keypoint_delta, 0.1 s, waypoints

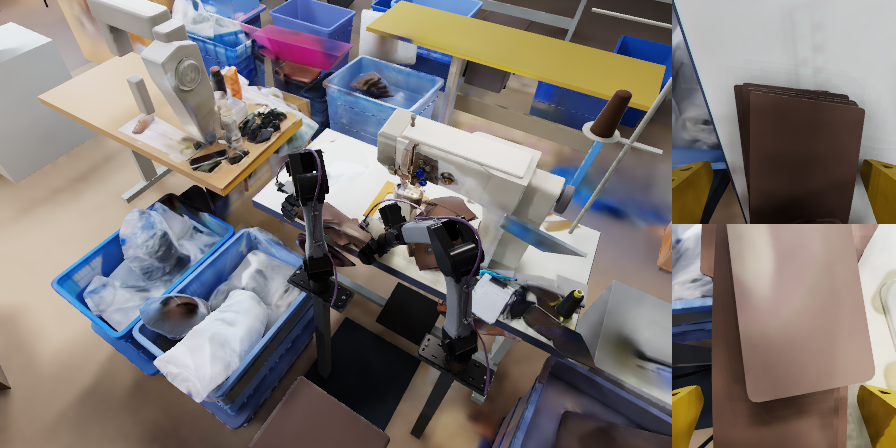R 120 1124 858, -42 83 37, 66 0 75, 93. L -131 1130 1034, -8 100 4, 63 1 78, 93. Camera 1144, 0 76 65, 100 0 0

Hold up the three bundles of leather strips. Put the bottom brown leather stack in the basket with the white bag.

R501502498500500502501500501 L502500501501498501500500502
